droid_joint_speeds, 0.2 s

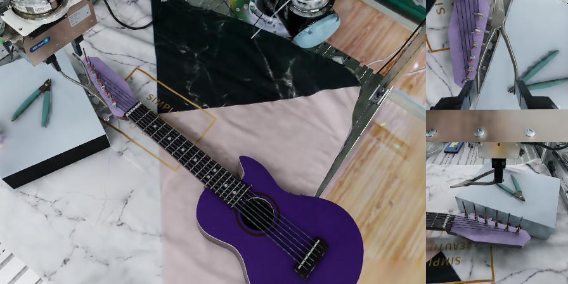R joints -26 -77 80 -94 -92 -113, 571 -168 174, -1 -3 -100, 100 -5 -1, 48. Camera 795 335 758, -40 -24 -88, -61 79 6

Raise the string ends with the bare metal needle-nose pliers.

[0.56, 0.22, -0.08, -0.18, 0.31, 0.54, 0.77]
